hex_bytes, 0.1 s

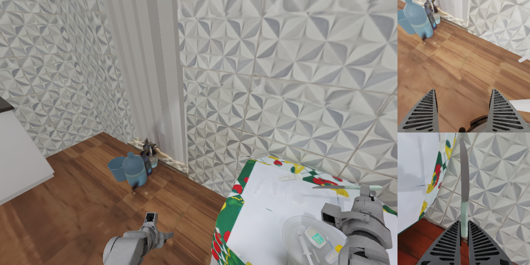R 580 472 363, 70 11 71, -24 -90 37, 15. L -194 844 396, 2 86 51, 100 -2 -1, 119. Base. Camera 692, 0 54 84, 100 0 0

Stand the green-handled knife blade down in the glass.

66B76E72C7AD78A6DAF21800800800800800800024800800800
